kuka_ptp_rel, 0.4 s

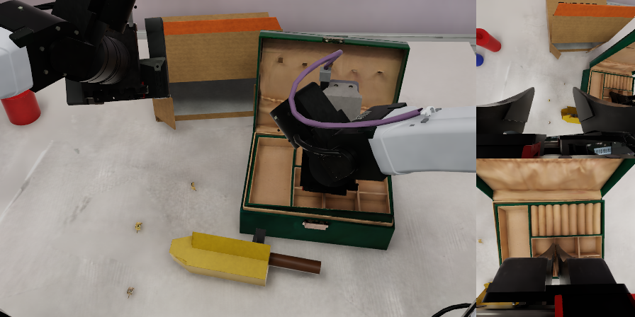R joints 44 85 47 -21 36 39, 286 -140 73, 71 -12 -69, -12 -99 6, 3. L joints -35 77 68 -36 -21 -28, 327 147 210, 75 -6 -65, 2 -99 12, 82. Camera -246 -5 699, 67 0 -74, 1 -100 1

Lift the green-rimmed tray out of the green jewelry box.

R: PTP_REL {A1 1.15, A2 -2.18, A3 3.10, A4 -5.28, A5 1.49, A6 1.83}
R: GRIP(0.0)
